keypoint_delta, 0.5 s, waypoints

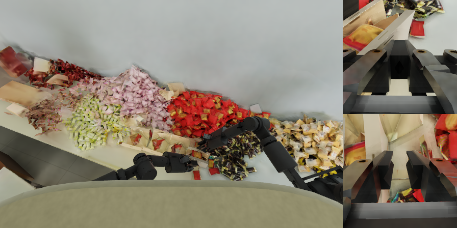R 172 784 404, -44 88 16, 34 0 94, 18. L 131 792 302, 74 65 20, 26 0 -96, 0. Base. Camera 865, 1 77 64, 100 -1 0

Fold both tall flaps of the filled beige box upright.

R499500497497499496501499504 L501502506499501499499501499
